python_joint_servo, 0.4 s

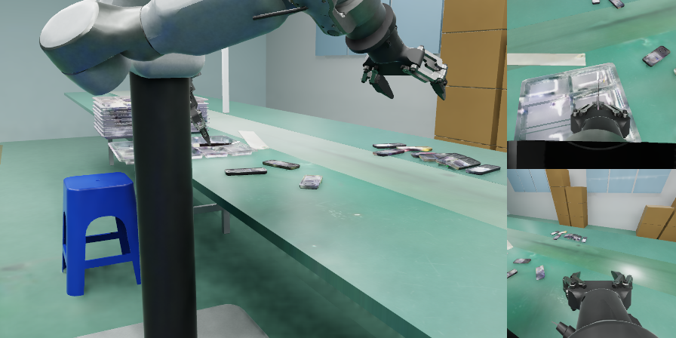R joints 83 -73 -85 116 5 -28 -78, 297 -463 240, 77 29 -57, 37 -93 2, 89. L joints 123 27 -11 -112 -94 -20 -15, 248 411 37, 41 -11 -90, -27 -96 0, 6. Camera -288 -1091 300, 41 89 -22, 91 -42 0
right.servo_j([1.448, -1.281, -1.478, 2.022, 0.081, -0.495, -1.361])
right.gripper.move(0.089)
left.servo_j([2.152, 0.477, -0.194, -1.962, -1.640, -0.344, -0.261])
left.gripper.move(0.006)

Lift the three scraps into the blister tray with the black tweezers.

left.servo_j([2.194, 0.457, -0.235, -1.944, -1.635, -0.338, -0.268])
left.gripper.move(0.020)
